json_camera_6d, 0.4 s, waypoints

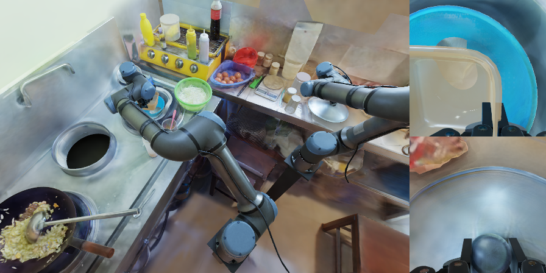R 784 -209 1238, 58 45 68, -1 84 -55, 31. L -350 -183 1205, 2 42 91, -14 90 -41, 5. Camera 1048, 1 -55 -84
{"right": {"position": [0.784, -0.209, 1.238], "rotation": [0.813, -0.315, -0.490, -0.005, 0.837, -0.547], "gripper": 0.031}, "left": {"position": [-0.350, -0.183, 1.205], "rotation": [0.990, 0.121, -0.076, -0.141, 0.901, -0.410], "gripper": 0.005}}

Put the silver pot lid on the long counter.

{"right": {"position": [0.784, -0.194, 1.259], "rotation": [0.813, -0.315, -0.490, -0.005, 0.837, -0.547], "gripper": 0.000}, "left": {"position": [-0.348, -0.163, 1.236], "rotation": [0.990, 0.120, -0.078, -0.141, 0.901, -0.411], "gripper": 0.000}}
